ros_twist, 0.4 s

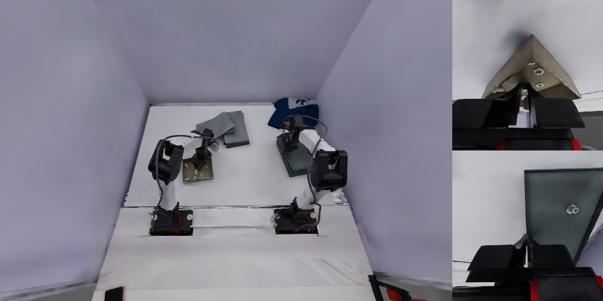R 338 -297 75, 30 7 -95, 18 -98 -1, 2. L 268 191 19, -6 4 -100, -61 -79 0, 15. Camera -167 40 969, 50 -1 -87, -1 -100 0

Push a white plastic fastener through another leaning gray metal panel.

right_twist: {linear: {x: 0.003, y: 0.000, z: -0.024}, angular: {x: 0.00, y: -0.01, z: 0.00}}
right_gripper: {position: 0.000}
left_twist: {linear: {x: 0.002, y: 0.002, z: 0.008}, angular: {x: 0.00, y: -0.02, z: -0.01}}
left_gripper: {position: 0.000}
